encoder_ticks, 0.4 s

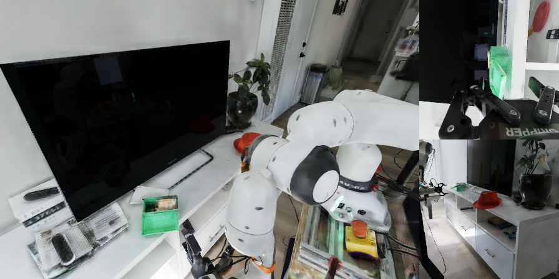R joints 54 86 11 -84 -102 75 77, 442 332 26, 90 -44 6, 4 -4 -100, 87. Camera 148 678 744, 42 -73 -54, -86 -51 3
2666,3031,2177,1092,888,2896,2930,87

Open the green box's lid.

2666,3019,2165,1076,879,2905,2930,86
